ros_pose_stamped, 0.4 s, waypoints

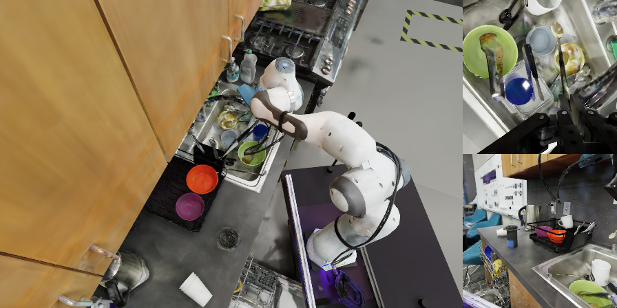R 572 251 401, 24 22 -95, 83 47 31, 8. Camera -182 421 1445, 45 -4 -89, -10 -99 0
pose: {position: {x: 0.5715, y: 0.2511, z: 0.4015}, orientation: {x: 0.493, y: 0.855, z: 0.155, w: 0.049}}
gripper: {position: 0.0083}

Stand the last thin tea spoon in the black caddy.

pose: {position: {x: 0.4769, y: 0.3023, z: 0.4545}, orientation: {x: 0.443, y: 0.884, z: 0.125, w: 0.087}}
gripper: {position: 0.0000}
